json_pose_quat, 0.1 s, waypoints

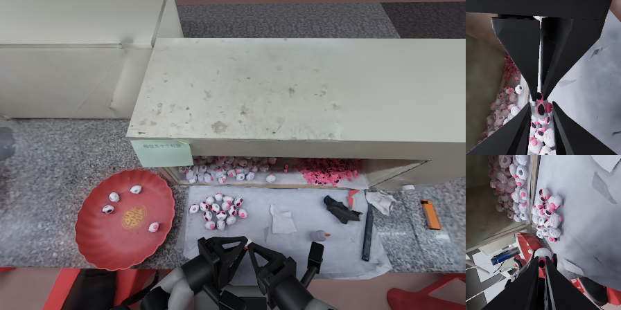R 363 6 80, 66 55 -51, -51 -16 -85, 7. L 371 29 69, 47 -80 -37, -64 -2 -77, 23. Camera 371 44 538, 43 2 -90, 2 -100 -1
{"right": {"position": [0.363, 0.006, 0.080], "rotation": [0.469, -0.744, 0.447, -0.165], "gripper": 0.007}, "left": {"position": [0.371, 0.029, 0.069], "rotation": [0.019, 0.445, -0.699, 0.560], "gripper": 0.023}}

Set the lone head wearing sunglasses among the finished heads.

{"right": {"position": [0.360, 0.006, 0.083], "rotation": [0.470, -0.743, 0.446, -0.167], "gripper": 0.004}, "left": {"position": [0.370, 0.027, 0.071], "rotation": [0.021, 0.441, -0.696, 0.567], "gripper": 0.018}}
